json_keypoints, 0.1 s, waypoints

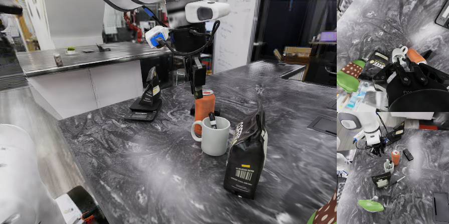R 419 -106 200, 14 -8 -99, 66 75 3, 29. Camera 21 -360 377, 66 60 -45, 66 -75 -3
{"arm": {"points": [402.5, -95.3, 318.9, 402.9, -123.8, 199.8, 435.1, -87.2, 201.1]}}

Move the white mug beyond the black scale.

{"arm": {"points": [419.9, -130.0, 311.7, 409.0, -156.5, 192.6, 448.1, -126.2, 192.5]}}
